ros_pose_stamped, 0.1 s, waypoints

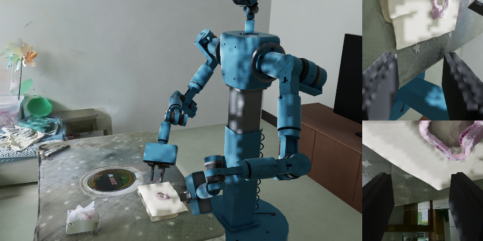R 521 148 94, 39 57 -73, -82 57 0, 36. L 474 396 132, -3 -80 -60, -2 -60 80, 28. Base. Camera 952 1493 877, -35 -87 -34, -93 38 0
right_pose: {position: {x: 0.5205, y: 0.1484, z: 0.0935}, orientation: {x: -0.431, y: 0.823, z: 0.173, w: 0.326}}
right_gripper: {position: 0.0359}
left_pose: {position: {x: 0.4741, y: 0.3964, z: 0.1319}, orientation: {x: 0.894, y: -0.015, z: -0.009, w: 0.449}}
left_gripper: {position: 0.0276}
base: {forward: 0.0000, left: 0.0000, turn_left: 0.000}

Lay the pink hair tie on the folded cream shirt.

right_pose: {position: {x: 0.5167, y: 0.1095, z: 0.1140}, orientation: {x: -0.431, y: 0.824, z: 0.171, w: 0.325}}
right_gripper: {position: 0.0430}
left_pose: {position: {x: 0.4744, y: 0.3965, z: 0.1320}, orientation: {x: 0.893, y: -0.016, z: -0.008, w: 0.449}}
left_gripper: {position: 0.0284}
base: {forward: 0.0000, left: 0.0000, turn_left: 0.001}
